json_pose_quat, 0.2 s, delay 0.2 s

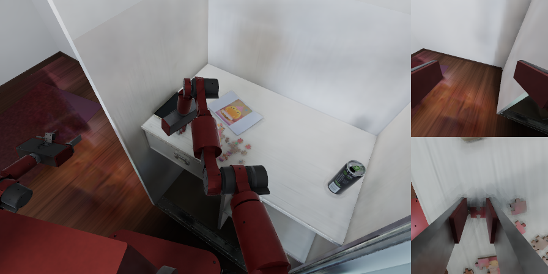R 615 1 15, 14 20 -97, 82 -57 0, 23. L 462 410 44, 92 -3 -40, -2 -100 1, 92. Camera 54 -236 802, 57 13 -81, 23 -97 0
{"right": {"position": [0.615, 0.001, 0.015], "rotation": [0.055, -0.879, -0.461, -0.110], "gripper": 0.023}, "left": {"position": [0.462, 0.410, 0.044], "rotation": [0.011, 0.836, -0.006, 0.549], "gripper": 0.092}}

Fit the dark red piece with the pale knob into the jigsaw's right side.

{"right": {"position": [0.615, 0.001, 0.026], "gripper": 0.015}, "left": {"position": [0.462, 0.412, 0.045], "rotation": [0.011, 0.836, -0.007, 0.549]}}
